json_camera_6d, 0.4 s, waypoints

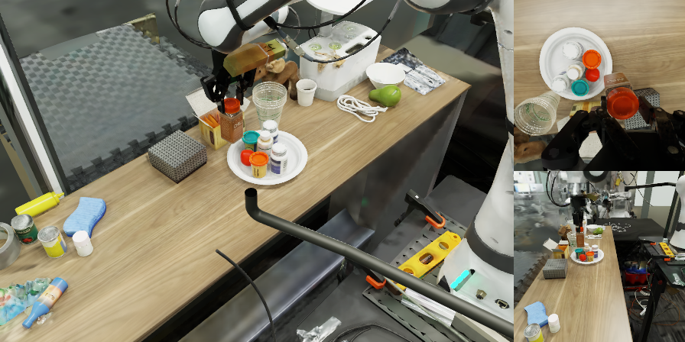R -61 -157 1131, 0 72 69, -79 42 -44, 43. Camera 912, 0 -71 -70
{"arm": {"position": [-0.061, -0.157, 1.131], "rotation": [0.608, 0.551, -0.571, -0.794, 0.420, -0.440], "gripper": 0.043}}

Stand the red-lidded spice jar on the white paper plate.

{"arm": {"position": [0.058, -0.225, 1.134], "rotation": [0.775, 0.440, -0.453, -0.631, 0.547, -0.549], "gripper": 0.003}}
